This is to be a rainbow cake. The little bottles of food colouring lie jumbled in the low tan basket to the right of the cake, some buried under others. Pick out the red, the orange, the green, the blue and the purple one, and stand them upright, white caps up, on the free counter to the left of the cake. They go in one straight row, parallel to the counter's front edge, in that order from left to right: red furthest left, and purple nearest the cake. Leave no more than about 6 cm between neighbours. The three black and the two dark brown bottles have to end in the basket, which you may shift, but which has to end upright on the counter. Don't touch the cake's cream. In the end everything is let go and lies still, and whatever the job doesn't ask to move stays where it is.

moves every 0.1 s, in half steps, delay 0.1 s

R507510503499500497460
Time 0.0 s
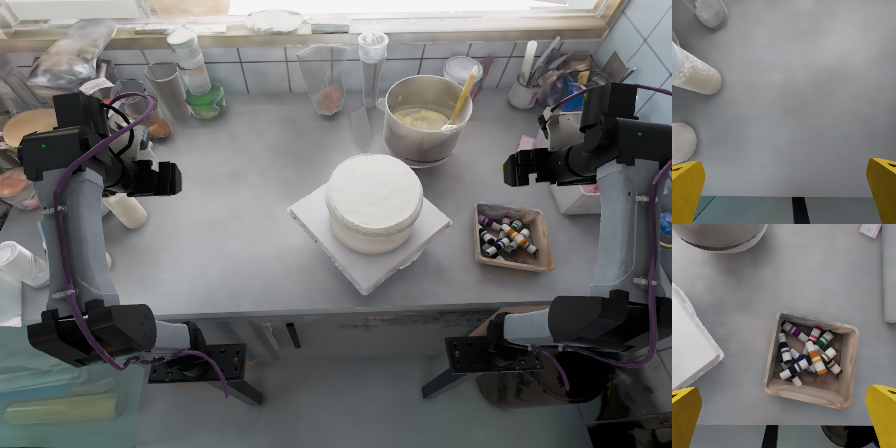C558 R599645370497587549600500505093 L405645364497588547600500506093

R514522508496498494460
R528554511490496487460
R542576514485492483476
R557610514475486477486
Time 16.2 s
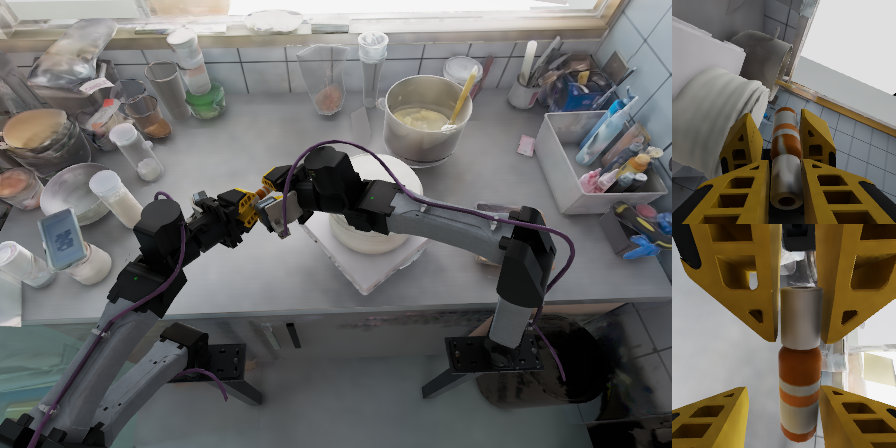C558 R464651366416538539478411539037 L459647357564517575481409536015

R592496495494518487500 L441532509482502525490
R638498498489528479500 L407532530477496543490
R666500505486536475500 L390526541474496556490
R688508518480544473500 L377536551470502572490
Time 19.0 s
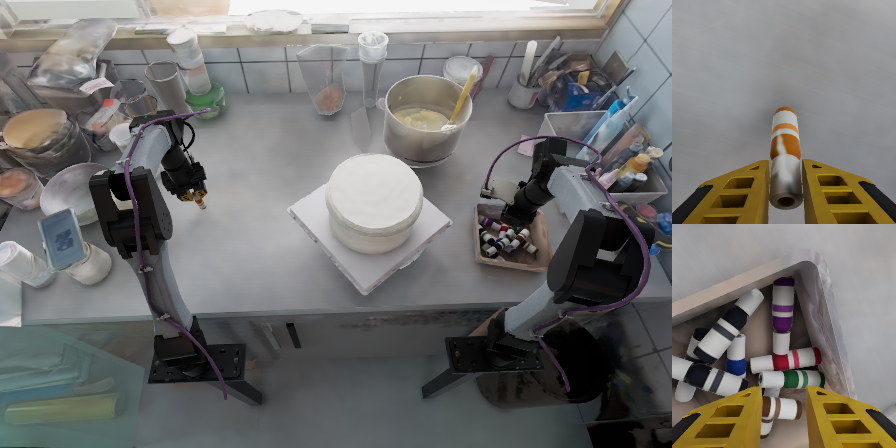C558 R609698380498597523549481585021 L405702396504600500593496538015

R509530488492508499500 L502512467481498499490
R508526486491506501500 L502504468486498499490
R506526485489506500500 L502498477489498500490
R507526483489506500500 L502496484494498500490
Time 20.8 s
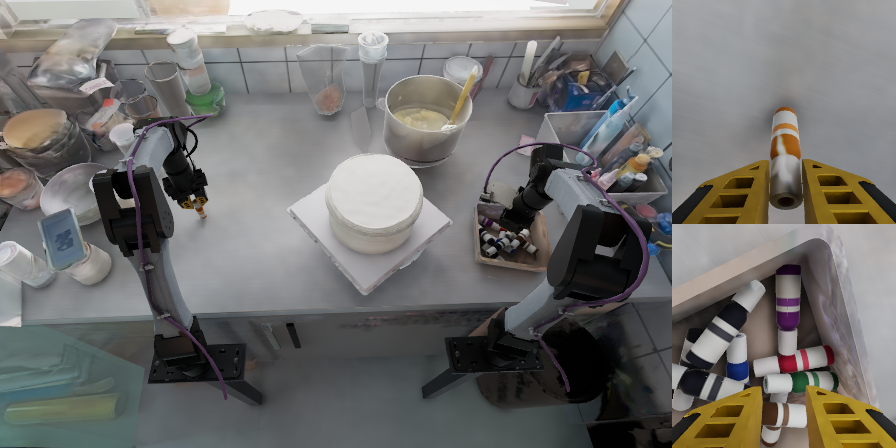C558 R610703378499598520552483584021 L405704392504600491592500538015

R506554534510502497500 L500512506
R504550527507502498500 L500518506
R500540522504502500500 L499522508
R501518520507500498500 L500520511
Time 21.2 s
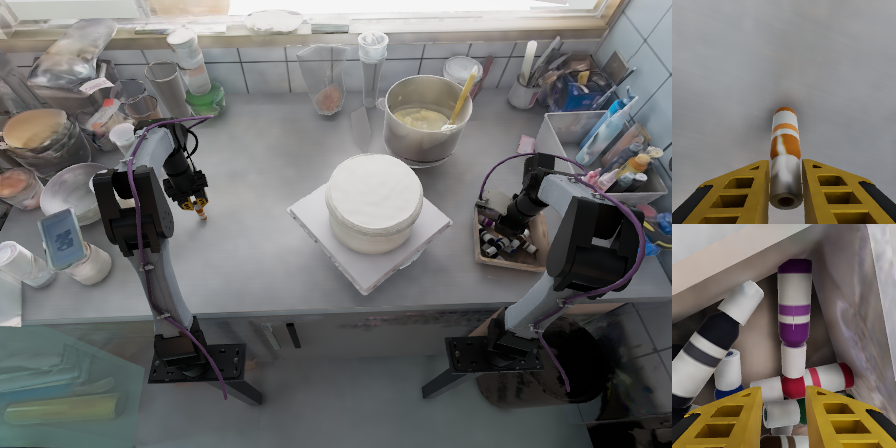C558 R610711379499598519553484583021 L405705391504599490592500538015

R501504520507500498500 L499516514
R500500517507500498500 L499514514506500500490
R499498514 L498510516506500500490
R497498512 L498510516506500500490
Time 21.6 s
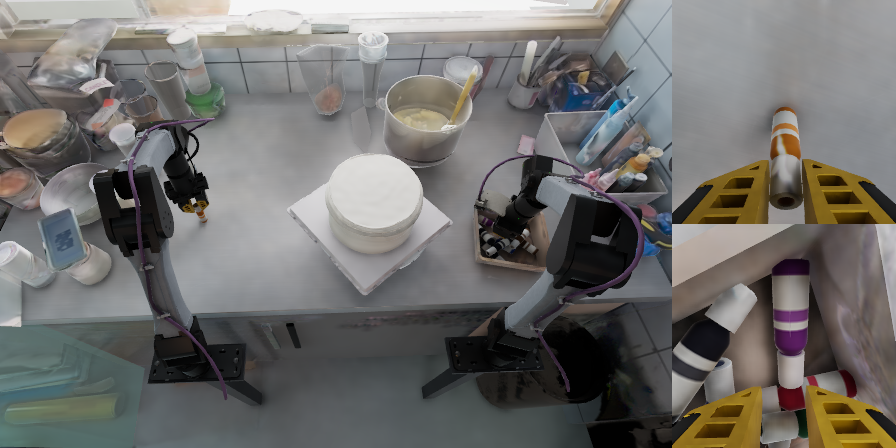C558 R611713380500598520554483583021 L405706390504599489592500538015

R498500510 L498510516506500500490
R498500510 L498510516506500500490
R498500506 L498510516506500500490
L499510514
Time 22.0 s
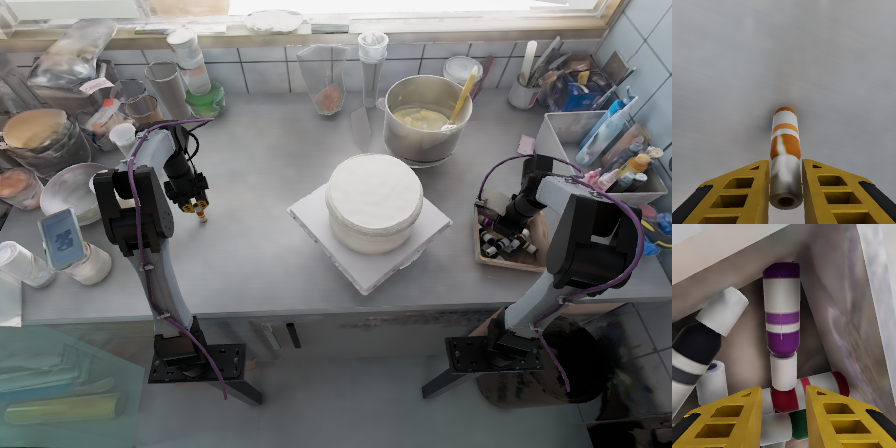C558 R611713381500598522554482582021 L405706390504599489592500538015

L499510513
L499510513
L499508513
L499508513
L499508513
L499508513
L499508513
L499508513
L499508513
L499508513
R500502504 L499508513
R502504507 L499508513
R501510509 L499508513
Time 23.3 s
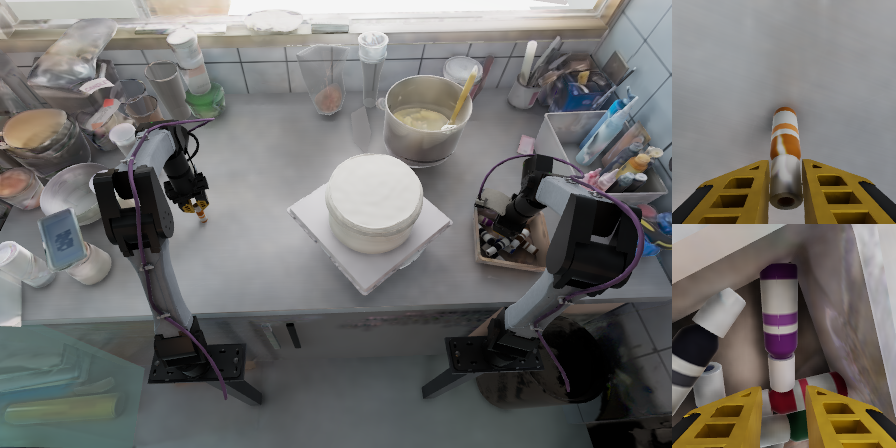C558 R611713381500598522554482582021 L405706390504599489592500538015

R502514511503500499500 L499508513
R501516513 L499508513
R502518511 L499508513
R500516506 L499508513
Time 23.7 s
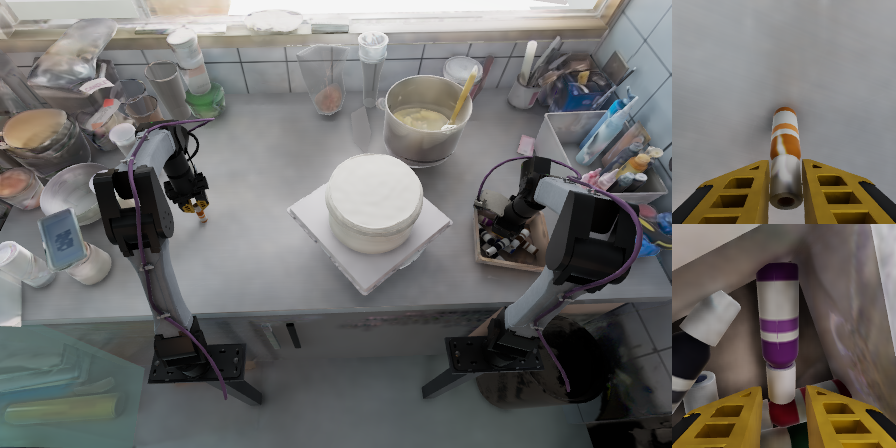C558 R611716382500598522555482582021 L405706390504599489592500538015

R499514504500498500500 L499508513
R499508502 L499508513
R499504502 L499508513
R497502501 L499508513
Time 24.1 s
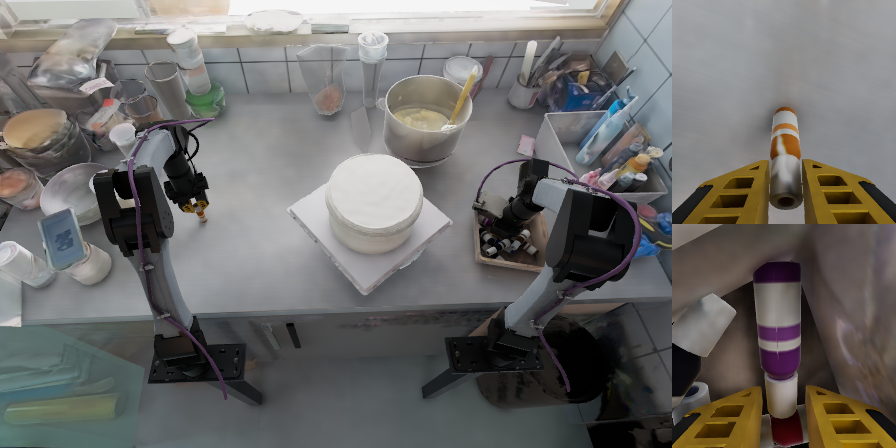C558 R611718382500598522555482582021 L405706390504599489592500538015

L499508513
L499508513
L499508513
L499508513
L499508513
L499508513
L499508513
L499508513
L499508513
L499508513
R499498502500500500486 L499508513504500500514
R501498503500500500486 L499508513504500500512
R502500501500500500492 L500508511504500500509
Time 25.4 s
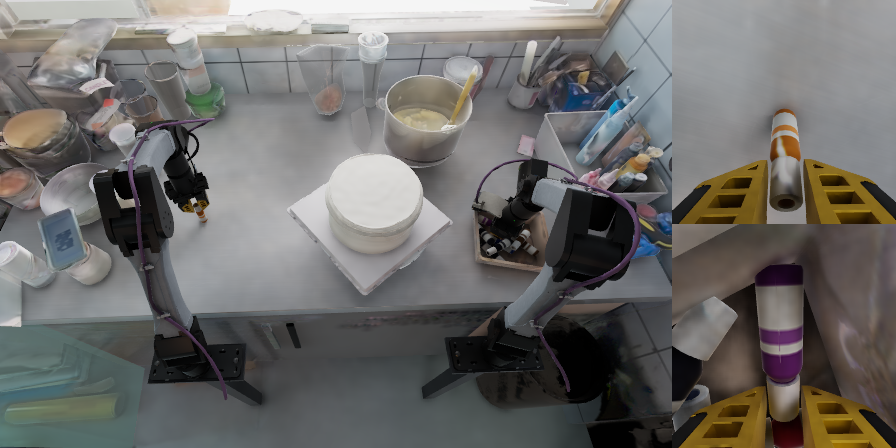C558 R611718382500598522554482582016 L405707392504600491592500538021

R502498501500500500492 L501502496
R502498501500500500492 L503500488494500500500
R501498503 L501498486492500499500
R500494496 L503490482490500498500
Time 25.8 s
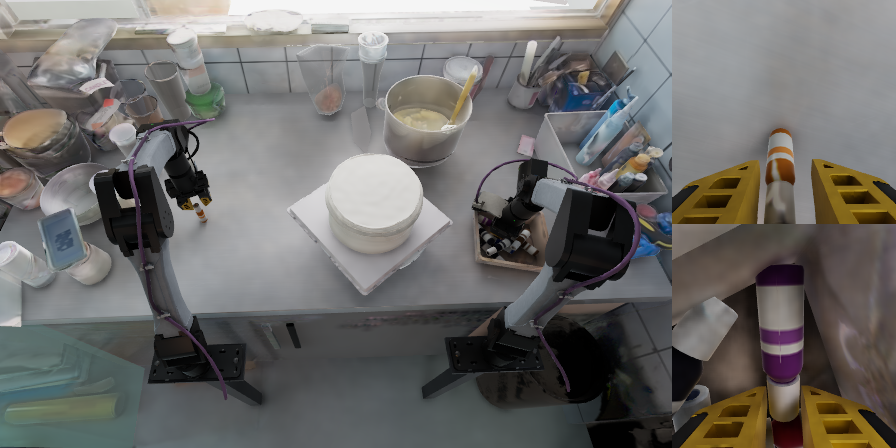C558 R611718382500598522554482582015 L405708394503600495592499538026

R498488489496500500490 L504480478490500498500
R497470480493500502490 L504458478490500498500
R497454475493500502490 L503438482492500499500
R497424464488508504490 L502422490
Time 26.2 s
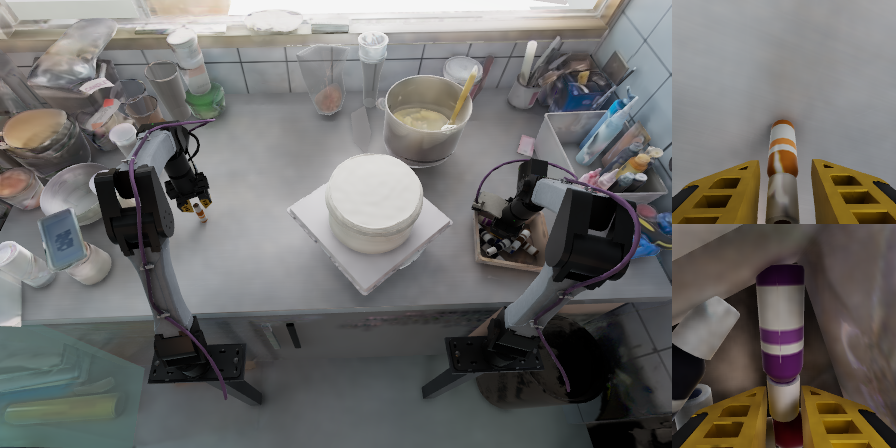C558 R611718382500598520554483582015 L405706392504600491592500538026

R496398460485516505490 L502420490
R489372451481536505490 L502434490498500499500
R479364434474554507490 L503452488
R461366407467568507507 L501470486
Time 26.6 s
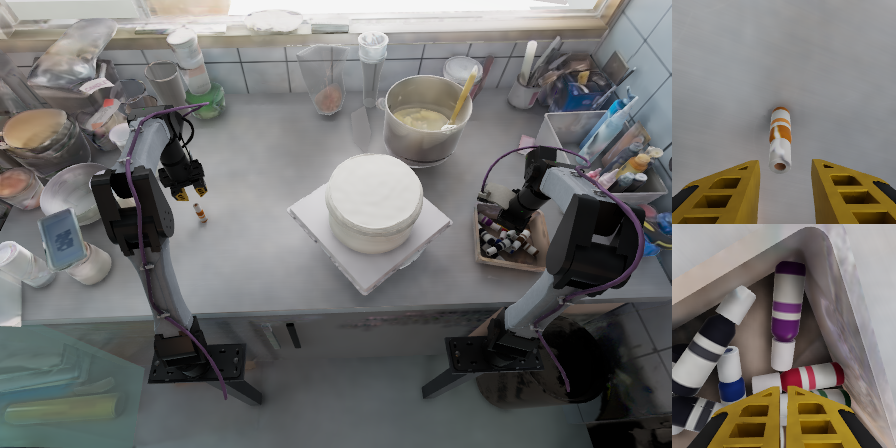C558 R610705379499599515561488579000 L405697394504600493592499538026

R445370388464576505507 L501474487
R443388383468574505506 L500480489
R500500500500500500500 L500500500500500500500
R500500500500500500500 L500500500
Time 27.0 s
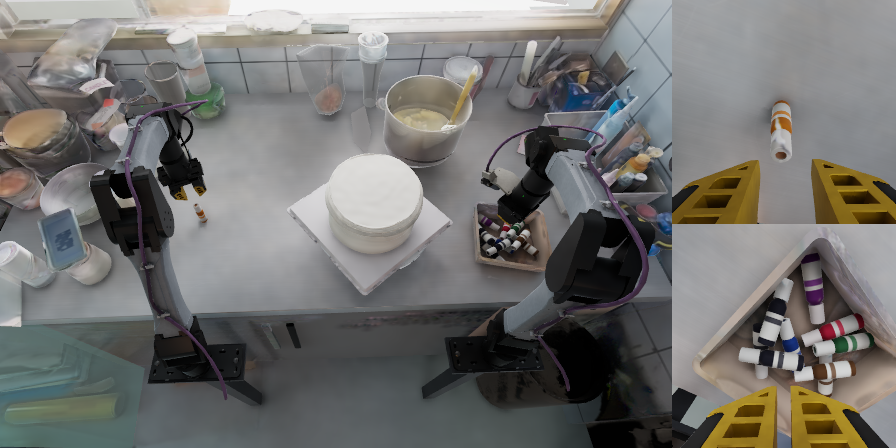C558 R603688371499600506579497561003 L405695393504600493592499538026

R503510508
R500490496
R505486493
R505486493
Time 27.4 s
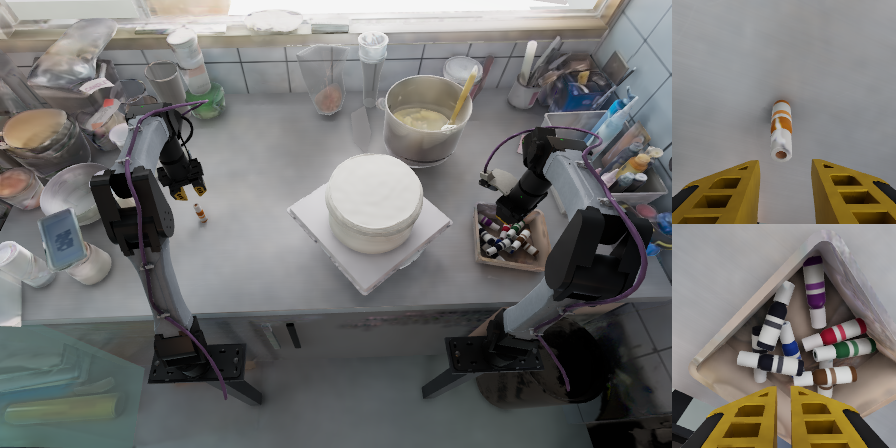C558 R603691373499600505578498563003 L405696393504600492592499538026

R510492508509500504517
R515498521519494507517
R527514534528484511510
R538530541534476513500
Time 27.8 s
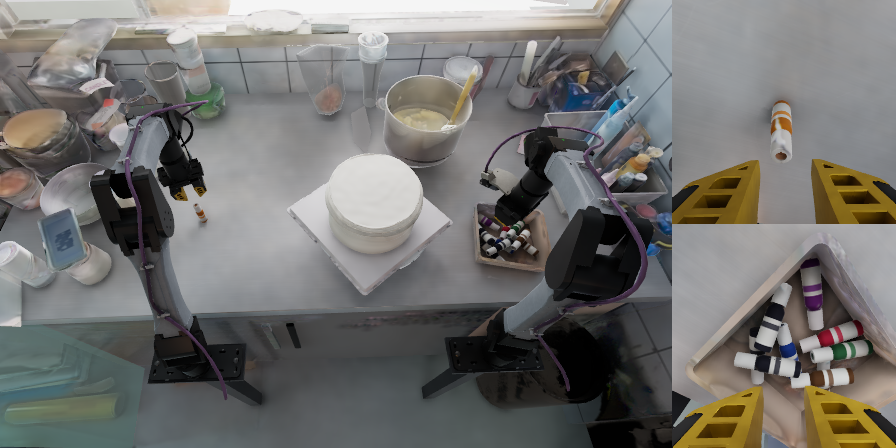C558 R604691374497600508577497564020 L405696393504600492592499538026

R539540532530472512500
R535542531529470509500
R517536522519476507500
R506532511510484506500
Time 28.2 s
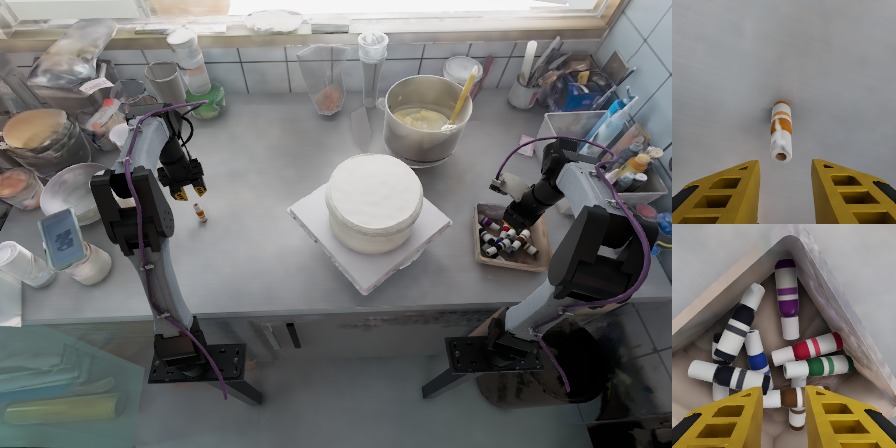C558 R611697376492598518571493570020 L405696393504600493592499538026

R497520507505490504500
R499512504504494506500
R499508504502496505500
R497506501502498505500
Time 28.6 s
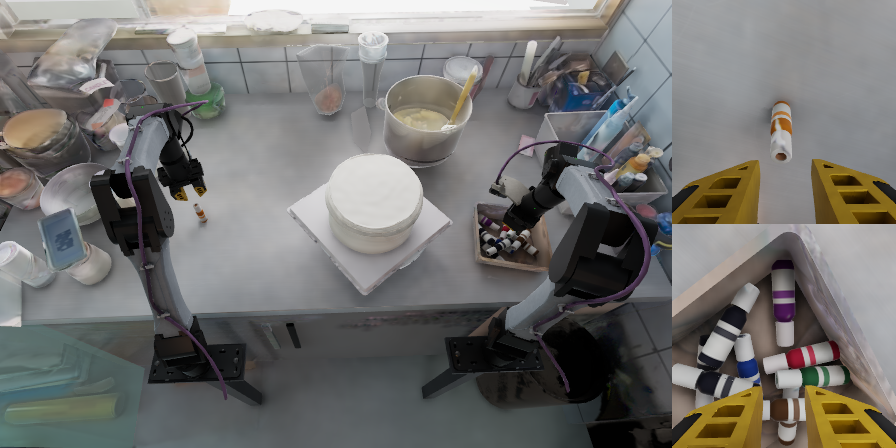C558 R611700378490598520567492574020 L405696393504600493592499538026

R498506499
R497504501
R498504499
R498504499
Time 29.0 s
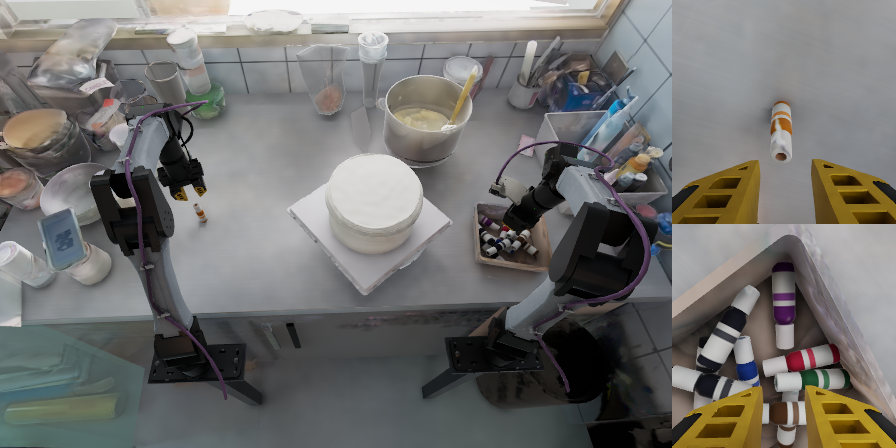C558 R611700378489597520567492574020 L405696393504600493592499538026

hold
hold
hold
hold
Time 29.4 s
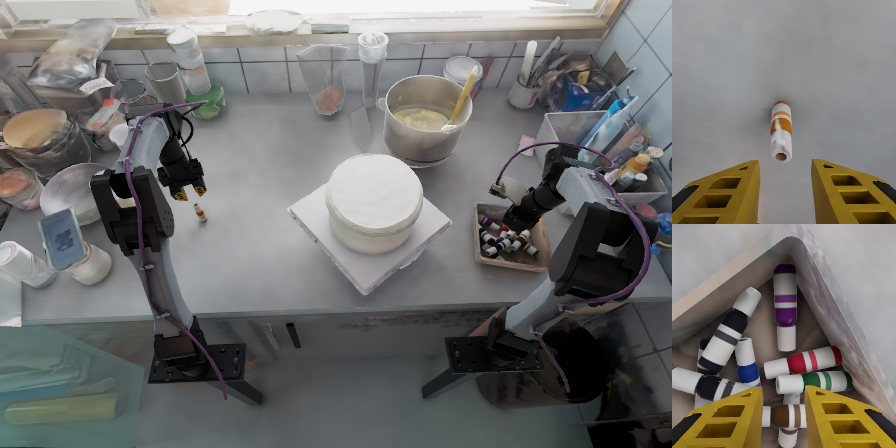C558 R611701378488597521567492574020 L405696393504600493592499538026

hold
R502506505
R503512510503500499500
R502526516
R501538520
R498546523
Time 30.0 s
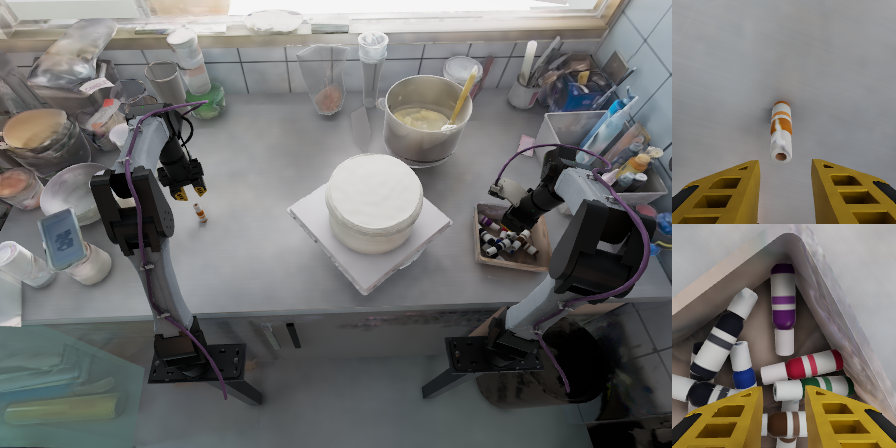C558 R611704379488597521567493574020 L405696393504600493592499538026

R494548521501498498500
R493536517
R493526512500498500500
R492512510
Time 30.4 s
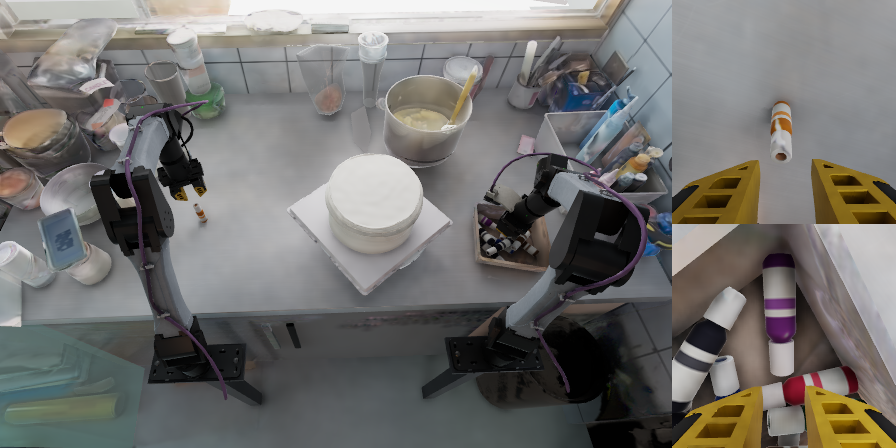C558 R611712380487597519567494574020 L405696393504600493592499538026

R491504507
R491498507
R491498505
R490498505
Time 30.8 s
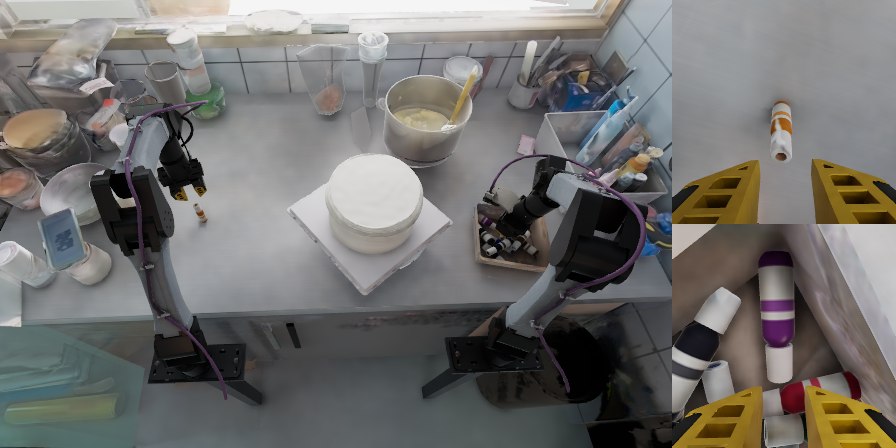C558 R612713380487597519567494574020 L405696393504600493592499538026

R490498505
R492498503
R495498502
hold
hold
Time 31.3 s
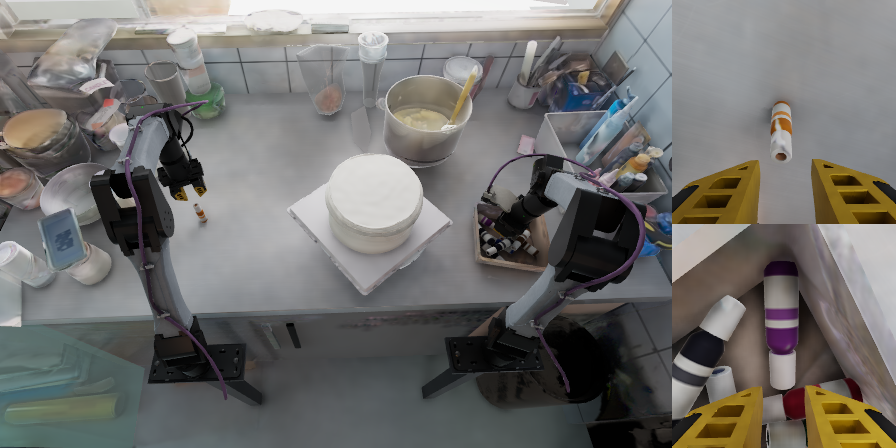C558 R610713381487597519566494575020 L405696393504600493592499538026

hold
hold
hold
R503500503
R502502505503500499500
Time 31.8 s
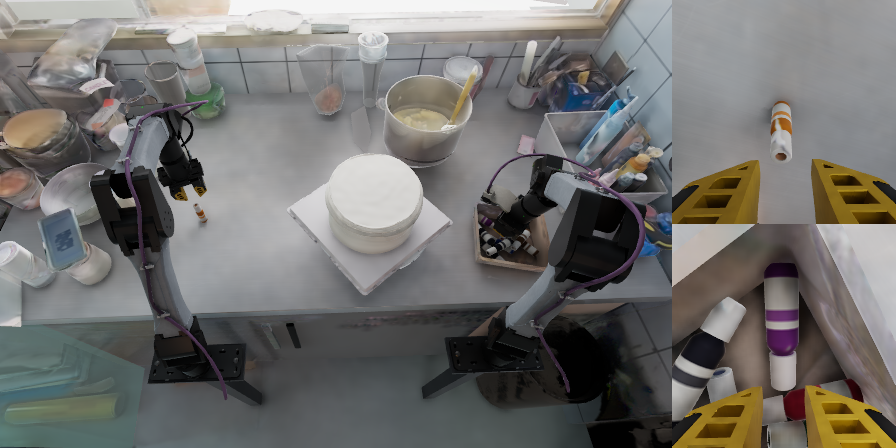C558 R610713381487597519566494575020 L405696393504600493592499538026

R502506507
R501512509
R500518506
R499524504
R498526499
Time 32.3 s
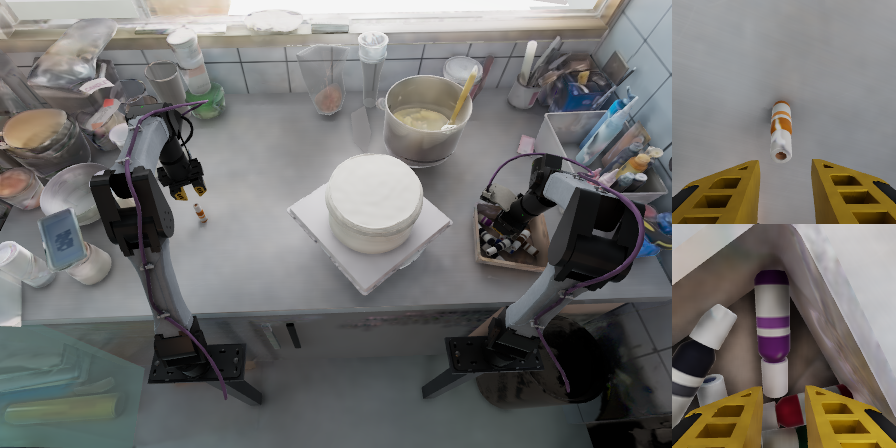C558 R610714382488597521566492575020 L405696393504600493592499538026

R498526499
R496522499
R497518497496500499500
R499514497
